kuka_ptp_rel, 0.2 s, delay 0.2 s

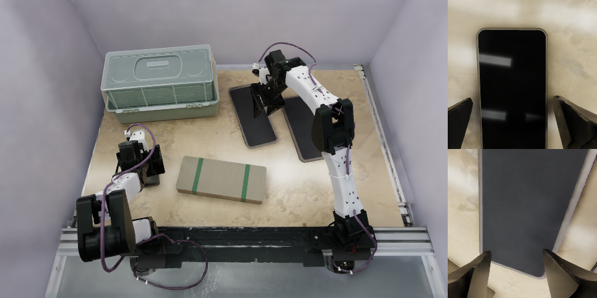R joints 19 140 129 -62 -18 1, 459 -84 75, 13 40 -91, 37 -87 -33, 59. L joints 10 71 20 5 0 -1, 270 347 26, 66 11 -75, 17 -98 0, 92. Camera -177 51 966, 48 1 -88, -3 -100 -3

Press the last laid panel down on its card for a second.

R: PTP_REL {A1 1.06, A2 1.34, A3 -1.10, A4 1.69, A5 1.71, A6 -0.35}
R: GRIP(59.7)
L: PTP_REL {A1 -0.07, A2 0.11, A3 0.02, A4 0.02, A5 -0.05, A6 -0.05}
L: GRIP(93.0)
